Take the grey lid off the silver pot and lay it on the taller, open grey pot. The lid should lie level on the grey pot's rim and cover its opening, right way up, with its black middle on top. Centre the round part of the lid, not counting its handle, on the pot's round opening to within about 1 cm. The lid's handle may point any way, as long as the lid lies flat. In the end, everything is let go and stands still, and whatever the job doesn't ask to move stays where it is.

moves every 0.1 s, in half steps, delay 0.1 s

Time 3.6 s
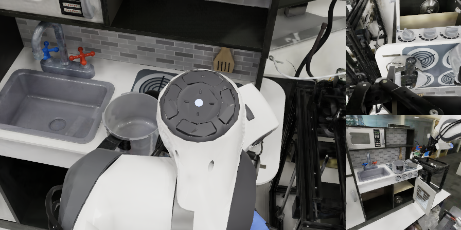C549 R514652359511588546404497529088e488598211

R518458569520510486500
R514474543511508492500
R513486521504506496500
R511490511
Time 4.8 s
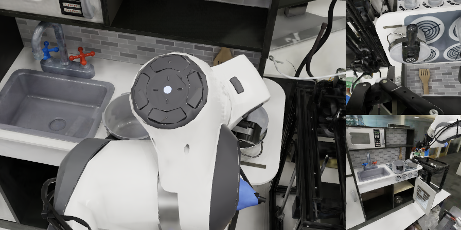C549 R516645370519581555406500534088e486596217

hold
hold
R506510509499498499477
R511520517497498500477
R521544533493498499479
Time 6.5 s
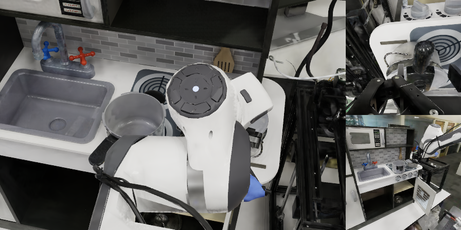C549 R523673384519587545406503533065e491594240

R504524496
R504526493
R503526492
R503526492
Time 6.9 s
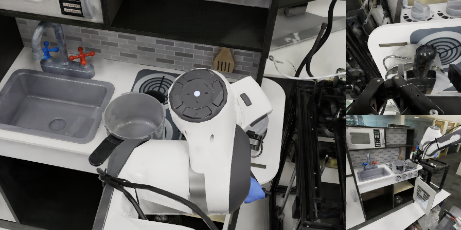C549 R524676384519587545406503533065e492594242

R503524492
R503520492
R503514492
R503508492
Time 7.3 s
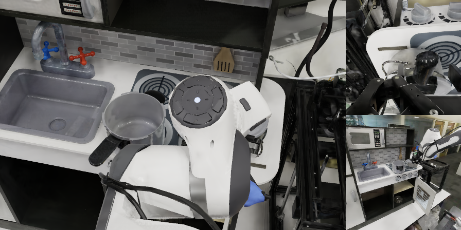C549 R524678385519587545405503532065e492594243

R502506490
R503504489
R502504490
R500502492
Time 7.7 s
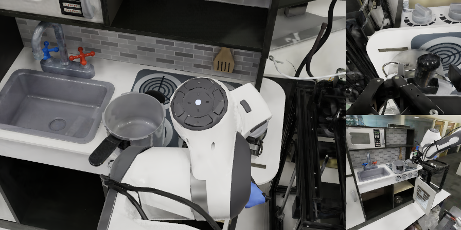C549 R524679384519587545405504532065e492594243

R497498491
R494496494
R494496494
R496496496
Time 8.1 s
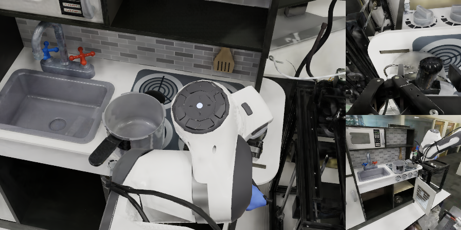C549 R525680384519587545405504532065e492594243

hold
hold
hold
hold
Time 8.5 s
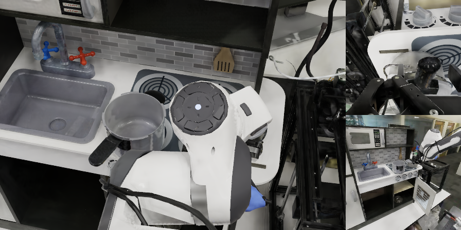C549 R524679383519587546405503532065e492594242

hold
R501500501499500499460
R501500501499500499460
R500500503497500500460
R500500503497502500460
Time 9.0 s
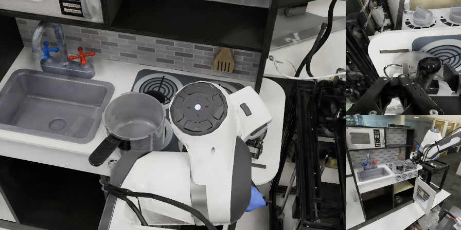C549 R524679383519587546405504532048e492594242

R500500503497502500460
R500500503497500500467
R499490501500500500472
R499480501503500500472
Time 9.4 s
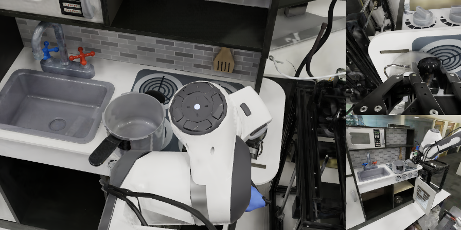C549 R524679383519587546406504533028e492594241

R482460498513494502472
R469442494521490502490
R441436488523480503490
R424442479520472503490
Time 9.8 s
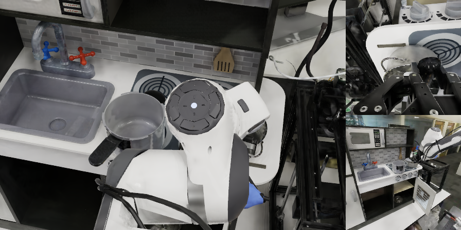C549 R522675384518585549405502531028e491594239

R418452474516470502490
R413466474513468502490
R411476475510466502490
R411486478507466501490
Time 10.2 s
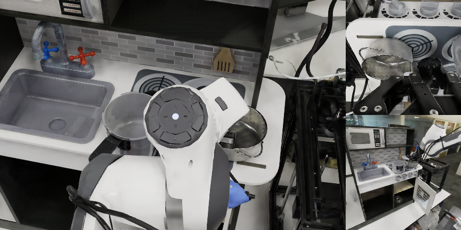C549 R509668382510583556402500518028e490594232

R413494479506468500490
R418500482506470500490
R429502485506474500490
R441502488507478501490
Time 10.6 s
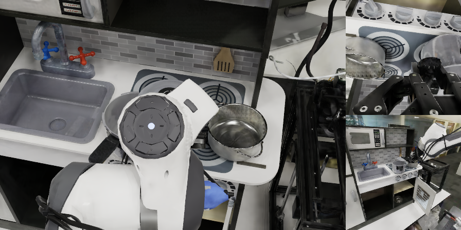C549 R495668380502582557400500503028e491594228

R463500491507484501490
R472500494507486501490
R476500496507488501490
R477500497507490501490
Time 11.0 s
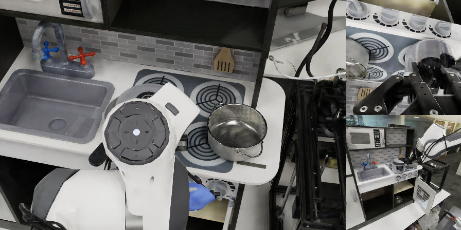C549 R488669378498583556400500496028e492594227

R480500497507490501490
R482498498507492501490
R483498497507492501490
R484498498507492501490
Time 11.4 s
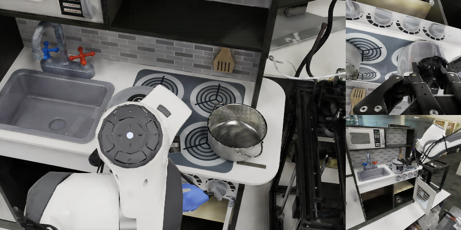C549 R485670378496583556400500493028e492594227

R484498498507492501490
R490496498507494501490
R494496500507496501490
R499494501507496501490
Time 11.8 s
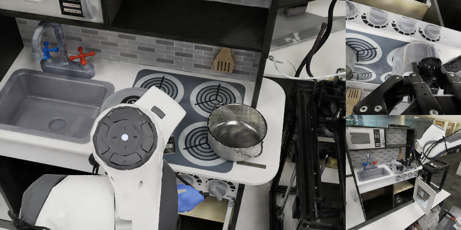C549 R482671378495583556400500491028e492594227

R501494501507496501490
R501494501507496501490
R501494501507496501490
R500494500507498501490
R501496499
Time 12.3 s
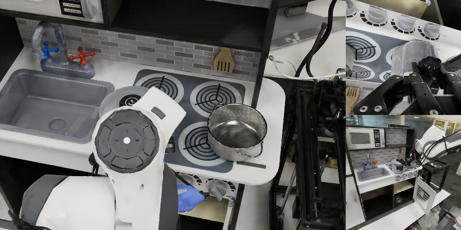C549 R482670378494582557401500490028e492594227

R503496497
hold
hold
hold
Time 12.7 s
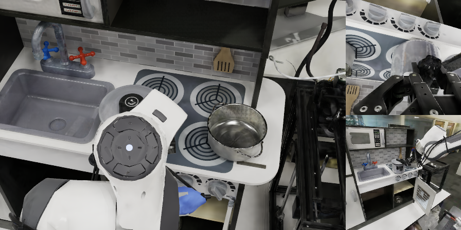C549 R482670378493581559401500489028e492594226

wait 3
R501508501
R503514500
R504516501
R503518503
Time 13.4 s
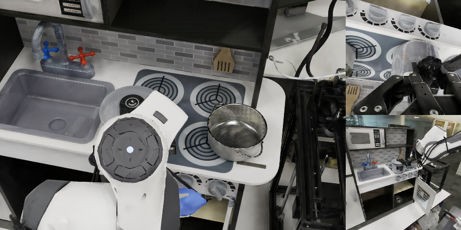C549 R483670377493581559401499489028e492594225

R501520504
R500522506
R499518507
R499512507
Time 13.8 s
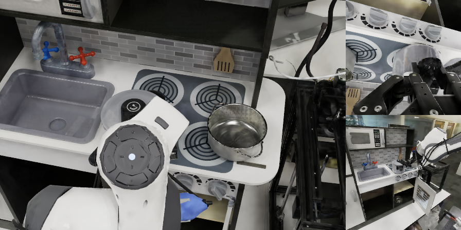C549 R483673377493581559401499490028e492594226

R497508508
R499506507
R499506507
R499506507
R499506507
R499506507
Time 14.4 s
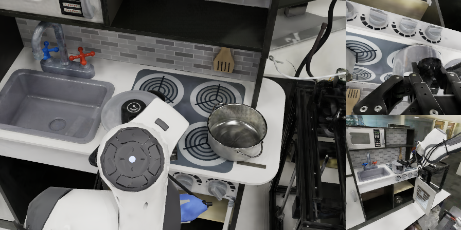C549 R483673377493580559401500490028e492594226

R499504504
R499504504
R499502504
hold
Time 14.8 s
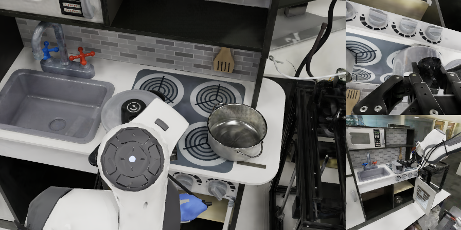C549 R483674377493580559401500489028e492594227

hold
R499496501
R500494500
R499494499
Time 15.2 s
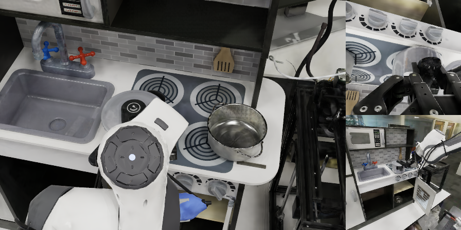C549 R483675378493581559401500489028e492594228

R500494497
R500496497
R500496497
R500498497
R501498496
R501498496
R501498496
R499498496
R499498496
R499500496
R499500496497500500540
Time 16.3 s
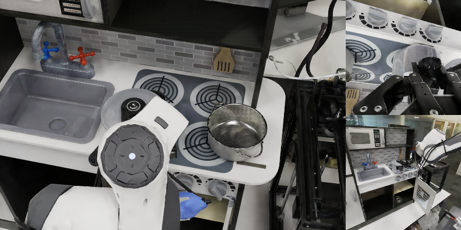C549 R483674378493580559401500489028e492594228

R500500497499500499540
R501500499500500500540
R500502500500500500540
R501492496499500499540
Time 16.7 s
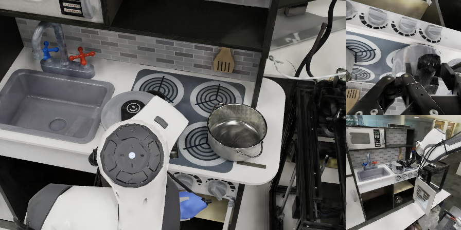C549 R483673378493581559401499489050e492594227

R501480493499500499533
R503446480500500500524
R505418470500500500515
R508398448500500500505
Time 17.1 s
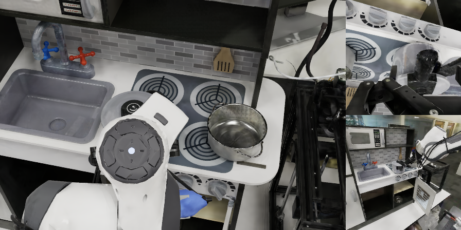C549 R483670377493581558401499489085e493595224

R512388429
R515404424
R516422425
R515456449
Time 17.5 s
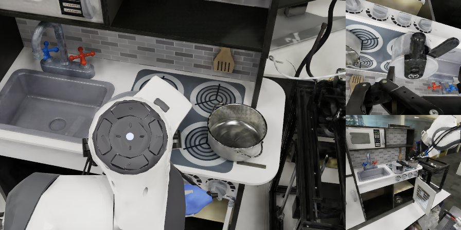C549 R483654368491581558401498488088e494597212

R514484472
R513506490
R514516500
R514516503
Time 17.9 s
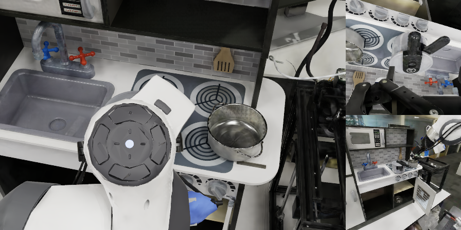C549 R483648362491581558401498488088e494600205

R513514504
R511510506
R507506507
R503502509
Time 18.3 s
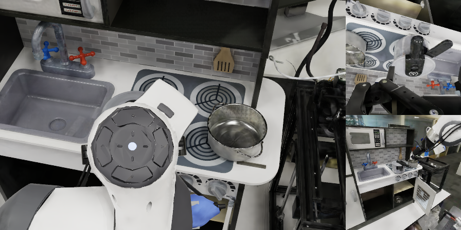C549 R484650362492581558401499488088e494600205

R499500507
R499498507
R497496506
R497498503
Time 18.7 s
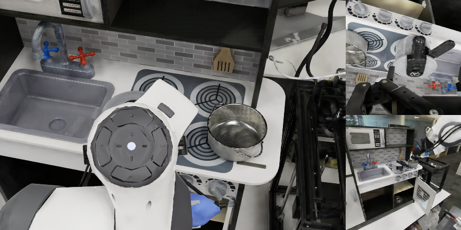C549 R485650362493581558401499489088e494600206

hold
hold
hold
hold
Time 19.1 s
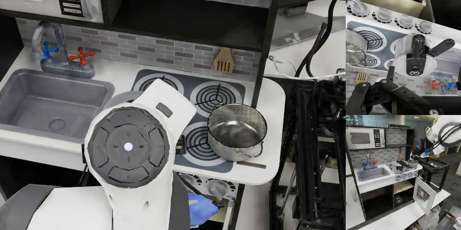C549 R484650363493581558401499489088e493600206

hold
hold
hold
hold
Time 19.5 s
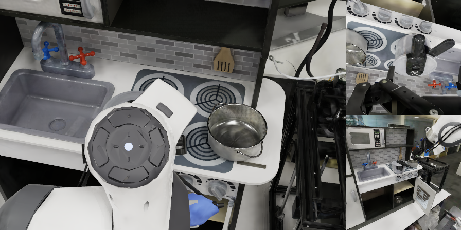C549 R484650363493581558401499489088e493600206

hold
hold
hold
hold
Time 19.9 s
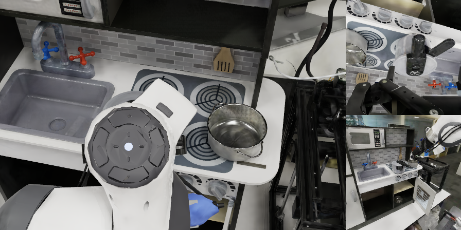C549 R484650363493581558401499489088e493600206

hold
hold
hold
hold
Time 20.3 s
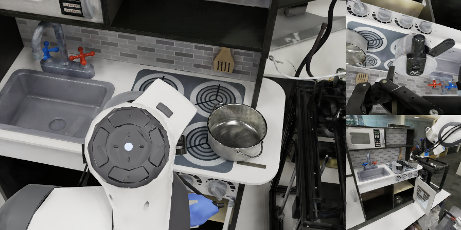C549 R484650363493581558401499489088e493600206

done
